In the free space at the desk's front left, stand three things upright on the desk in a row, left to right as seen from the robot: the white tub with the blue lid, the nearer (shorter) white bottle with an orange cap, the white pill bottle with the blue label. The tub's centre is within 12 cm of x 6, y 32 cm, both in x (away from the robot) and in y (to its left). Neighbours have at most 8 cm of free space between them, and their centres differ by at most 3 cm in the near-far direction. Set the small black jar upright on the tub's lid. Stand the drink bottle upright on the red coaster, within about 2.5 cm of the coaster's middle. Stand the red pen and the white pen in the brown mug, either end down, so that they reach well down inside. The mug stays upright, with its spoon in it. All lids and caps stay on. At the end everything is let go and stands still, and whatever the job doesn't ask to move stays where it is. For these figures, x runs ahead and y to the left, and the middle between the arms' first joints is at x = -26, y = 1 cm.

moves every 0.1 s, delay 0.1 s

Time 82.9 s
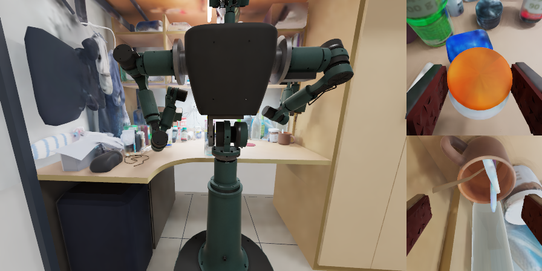C512 R656530521516592536408500540061e609519463 L449536502484572568598505519037e455542410

L502501499
hold
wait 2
L502501503501501500490e498500499
L506505510501504500490e497500498
L511510517501508501490e497500499
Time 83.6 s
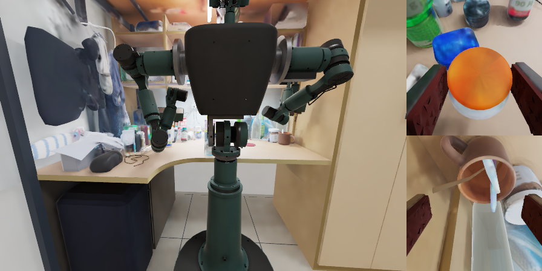C512 R656530521516592536408500540061e609519463 L450537503485571569599505516037e456541407

L514514522501510500490e496501498
L515519523501511498490e495501498
L514520522502510497490e495500496
L512519519501508497490e496500496
L509516514501506496490e497500499
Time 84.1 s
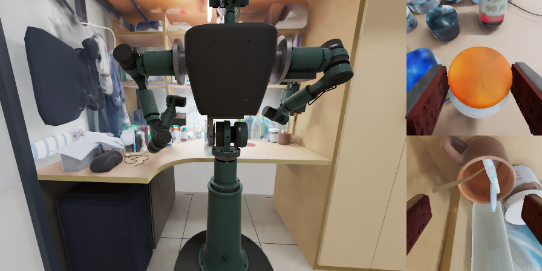C512 R656530521516592536408500540061e609519463 L457545514500570572600502499037e454542406

L505510508501503497490e497500498
L501504502e499500500
hold
hold
hold
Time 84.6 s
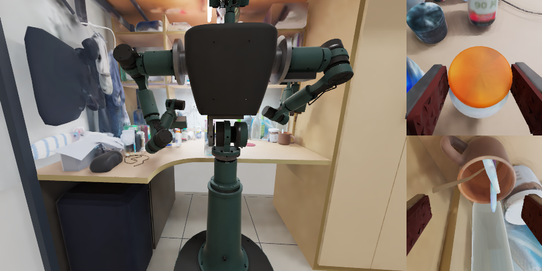C512 R656530521516592536408500540061e609519463 L459549517504569572600499495037e453542405

hold
L500501500
L500503500
L500504500
L500504500
L500503500
L500503500
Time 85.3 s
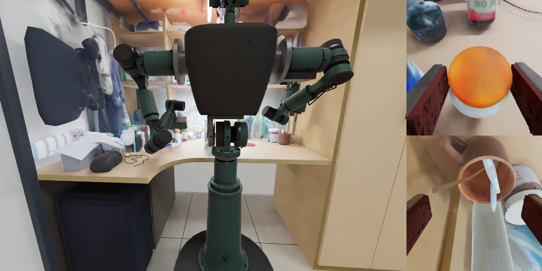C512 R656530521516592536408500540061e609519463 L459550517505569573600499494037e452542404

L501503500
L500504500
L500504500
L500502500
hold
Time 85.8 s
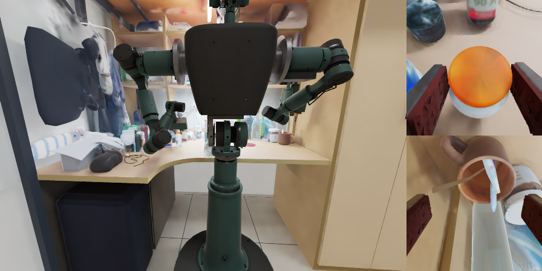C512 R656530521516592536408500540061e609519463 L459551518505568573600499494037e452542403

hold
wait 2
L500500500500500500516
L500500500500500500516
L500500500500500500508
hold
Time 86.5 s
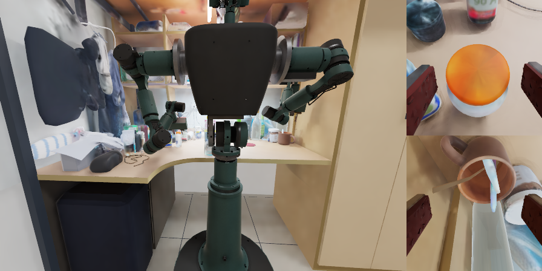C512 R656530521516592536408500540061e609519463 L459551517505568573600499494052e452542405

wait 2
L500487503
L500475506
L501472516500500500524
L502474524501500500524
L501484516501500500510
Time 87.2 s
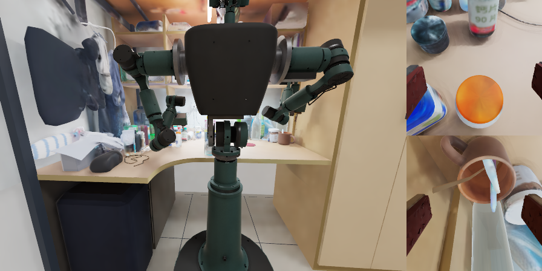C512 R656530521516592536408500540061e609519463 L459542523504569573600499494076e455542413

L500495504
hold
hold
hold
L500502503499499500500e500500503
L499507509497496500500e500499513
